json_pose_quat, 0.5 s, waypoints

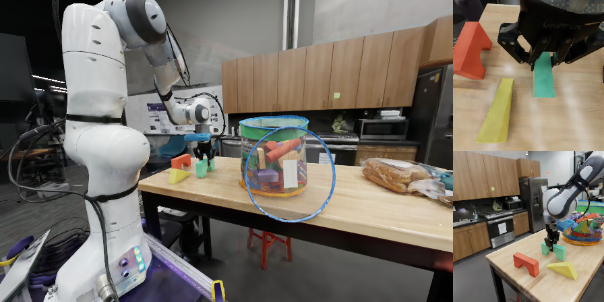R 494 118 56, -2 -2 -100, 25 -97 1, 38. Camera -163 -468 308, 81 55 -21, 55 -83 -4
{"arm": {"position": [0.494, 0.118, 0.056], "rotation": [0.006, 0.992, 0.124, -0.013], "gripper": 0.038}}

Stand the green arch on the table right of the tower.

{"arm": {"position": [0.493, 0.118, 0.053], "rotation": [0.001, 0.992, 0.124, -0.004], "gripper": 0.000}}
